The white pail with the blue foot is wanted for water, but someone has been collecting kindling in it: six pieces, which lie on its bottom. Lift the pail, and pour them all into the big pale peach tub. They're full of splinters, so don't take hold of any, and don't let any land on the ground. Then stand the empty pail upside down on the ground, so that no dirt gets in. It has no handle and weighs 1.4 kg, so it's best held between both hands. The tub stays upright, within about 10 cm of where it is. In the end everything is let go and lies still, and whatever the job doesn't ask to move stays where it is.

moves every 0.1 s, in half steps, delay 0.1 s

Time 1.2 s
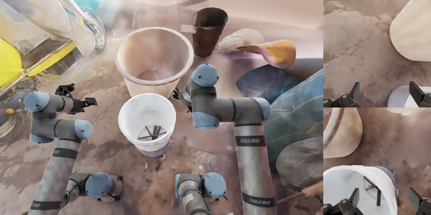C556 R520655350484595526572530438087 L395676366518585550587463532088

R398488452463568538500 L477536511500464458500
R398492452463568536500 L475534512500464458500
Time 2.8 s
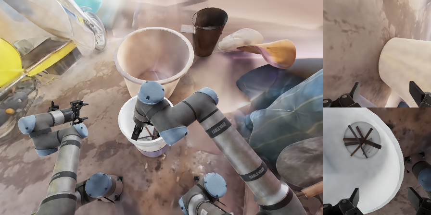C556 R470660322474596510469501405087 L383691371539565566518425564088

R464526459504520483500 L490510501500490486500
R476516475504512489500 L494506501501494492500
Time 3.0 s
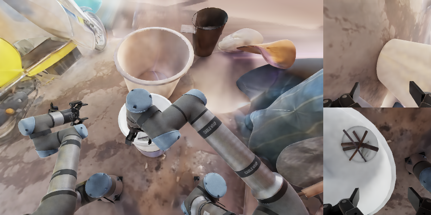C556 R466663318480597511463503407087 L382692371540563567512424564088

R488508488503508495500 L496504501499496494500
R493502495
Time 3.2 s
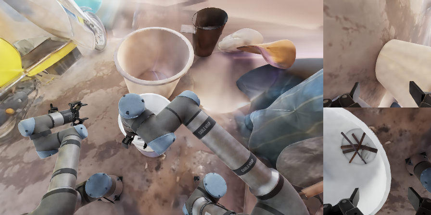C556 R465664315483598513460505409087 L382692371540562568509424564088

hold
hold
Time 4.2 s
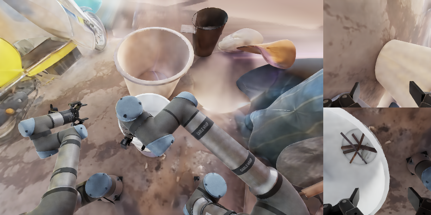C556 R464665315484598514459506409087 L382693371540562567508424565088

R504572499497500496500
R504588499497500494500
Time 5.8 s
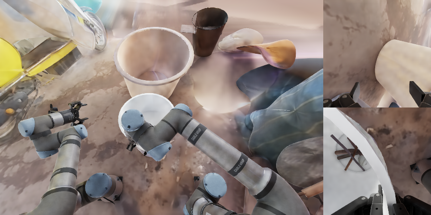C556 R465685316487598512459506409008 L382692371540562567508424565088

R500500500500500498492
R500494500 L498504500502498498500
R498486500 L496506501501496494500
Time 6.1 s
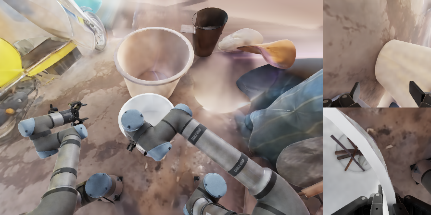C556 R465685316487598512459506409008 L382692371540562568508424565088

R490472503500504500492 L490512501500490486500
R482460505 L486518500499486478500
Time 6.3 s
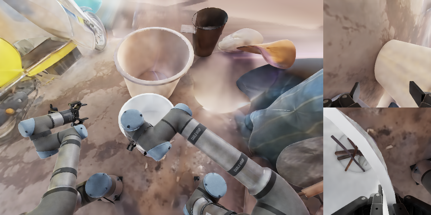C556 R465684316488599512459506409008 L381693371540561568507424564088

R463444512500512502492 L480524501500480470500
R446434516500520502492 L476528500499476464500
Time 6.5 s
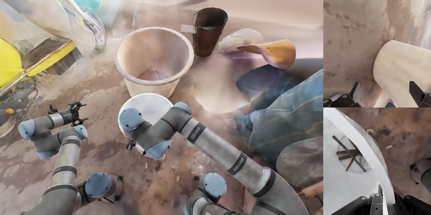C556 R464682316488599512458506409008 L381694371541559569501424565088

R421426526500530502492 L472532500498474460500
R402420533498538502491 L471534498498472458500
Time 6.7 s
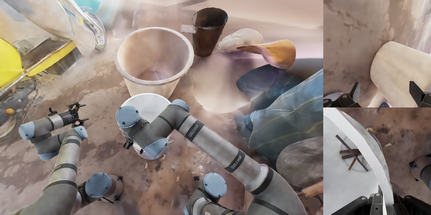C556 R461678317488599512454505411009 L379695371542556572491424564088

R382414548497548505490 L469534496497472456500
R367408560495556507490 L469536496499472454500
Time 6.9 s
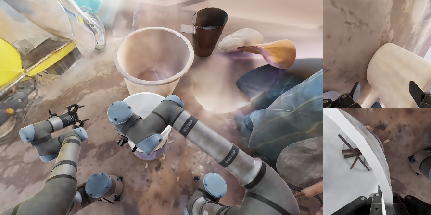C556 R454674319489599512446505416010 L377697371542553574481426564088

R361402573491562509490 L469534496499472452500
R361394583490566514490 L469534496499472452500
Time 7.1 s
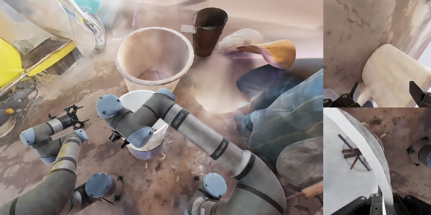C556 R449670322489599512439503421010 L376699371543550576473427563088

R374384591485566518490 L469534496497472452500
R385374596483566525490 L467532497497474452500
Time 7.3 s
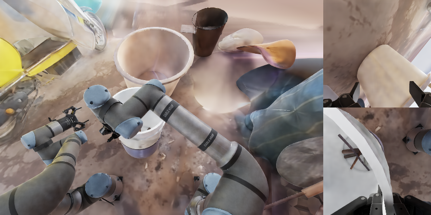C556 R438662328488599511426499432010 L374701371543544579459432561088

R408362601480564531490 L467532499497474452500
R424352604479562535490 L467530499497476452500
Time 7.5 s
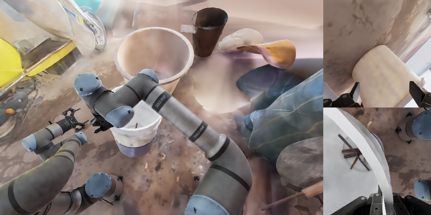C556 R433657332486598510420494440010 L372702371543541580452435559088

R445344607480558541490 L470530502497476454500
R460338609480556545490 L472530504497478454500
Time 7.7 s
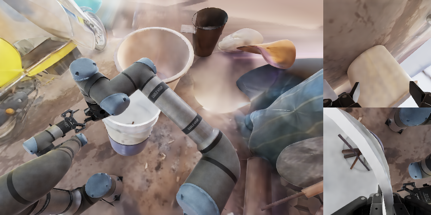C556 R427646340478597507412484455010 L370704371542537583440442556088

R476336611483554549490 L477532509497478454500
R486334611485552551490 L482534513497478454500
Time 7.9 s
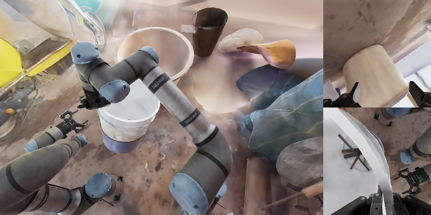C556 R425639345472596506410476463010 L368706372542534584434447554088

R497334614488550554490 L491536520497480452500
R503334615490550556491 L500538526495480450500
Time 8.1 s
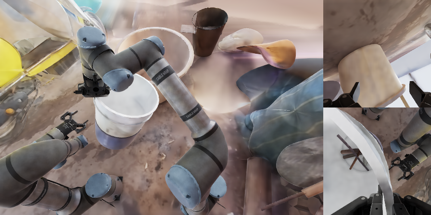C556 R424630351463593507410466474009 L367707372541530586427454551088

R505336618492550558492 L520538538496480448500
R506336622495550559492 L540536551496480446500
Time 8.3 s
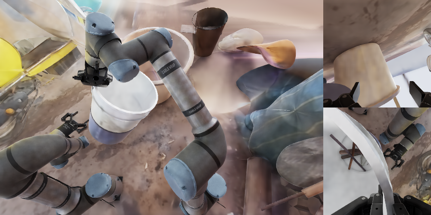C556 R424618360452587510413453488008 L367710374540526588419465547088

R506346620499548559492 L568526565499482441500
R507356616502546556492 L592516573501482437500
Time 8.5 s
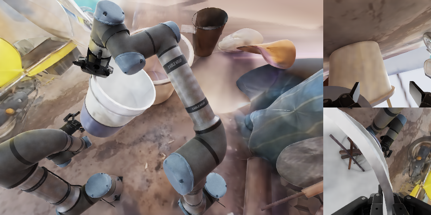C556 R425609368443581514418442497008 L370712378539522589414474544088

R508372608503542550492 L619492577508486432500
R509386600505538546492 L637470581512490430500
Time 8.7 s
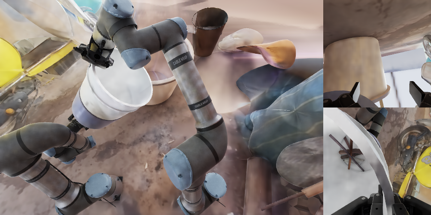C556 R425603373437576519423436503008 L374713381538518590411482541088

R509402586506534540492 L647442575519496424500
R507416578507530535492 L652420568525502422500
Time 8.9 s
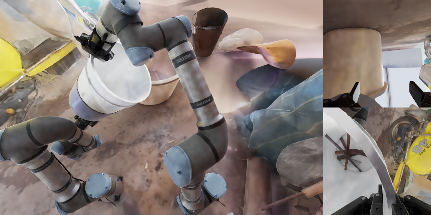C556 R426595381432568526432427510009 L384711388538509592408498538088

R506430566509524531491 L650398559531508421500
R507442558508520525491 L647384553535514420500
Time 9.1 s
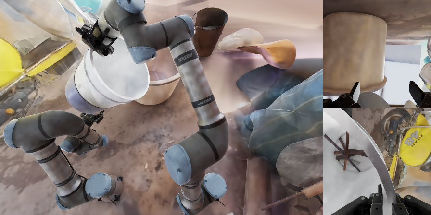C556 R426591385429563531438423513009 L393706392539497592408510539088

R507450547507516521491 L640372544537520420500
R508454539507514519491 L635364539538524417500
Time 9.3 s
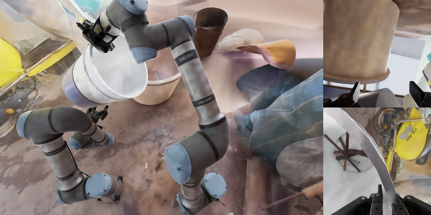C556 R426589388428560534441420515009 L400700394540487591411519541088

R507462531504510516491 L622366530539528423500
R506468525504508514491 L611370524538530428500
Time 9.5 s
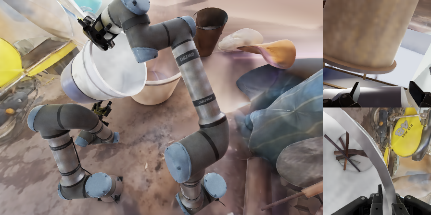C556 R427587391427557537445418515009 L408692397540473587417530547088

R505474518503506510491 L592386519533528438500
R502480514503504508491 L577398515531526449500
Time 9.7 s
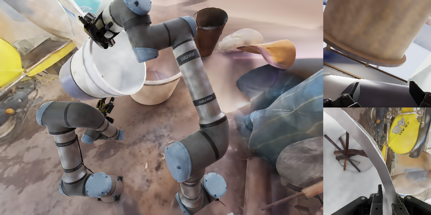C556 R427585393426555539447417516009 L415684399540460582425538555088

R501484510503504506491 L560418509524522460500
R501486506503502504491 L546434507520518469500
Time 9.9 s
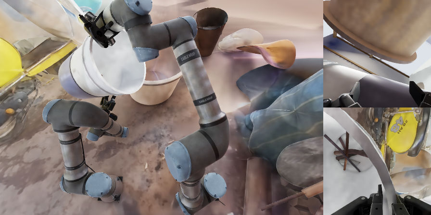C556 R427584394425553540449416516009 L421676400539448576435543563088

R501488504 L531456505513512480500
R500490502 L519474503508508487500
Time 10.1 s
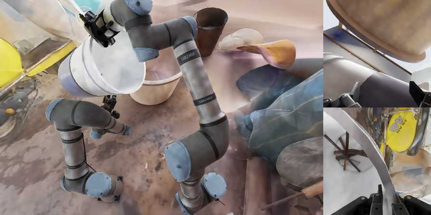C556 R427584394425553540449416517009 L423673400539444573439544566088

R500490500 L510486502503504493500
R500488498 L504494501
